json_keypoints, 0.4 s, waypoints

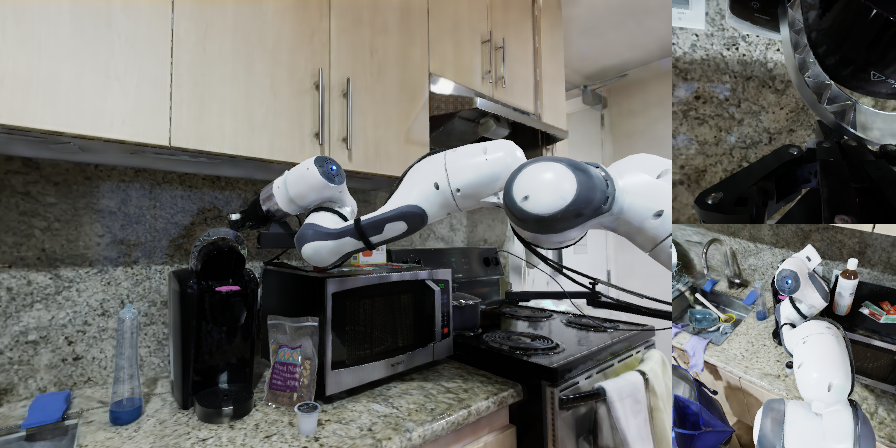R 949 -94 403, 93 -20 -31, 21 98 0, 0. Camera 316 536 375, 48 -88 5, -88 -48 0
{"arm": {"points": [837.1, -70.4, 440.4, 946.4, -104.0, 402.7, 950.7, -84.3, 402.8]}}

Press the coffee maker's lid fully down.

{"arm": {"points": [835.6, -71.2, 443.8, 944.7, -105.1, 405.8, 949.0, -85.2, 405.9]}}
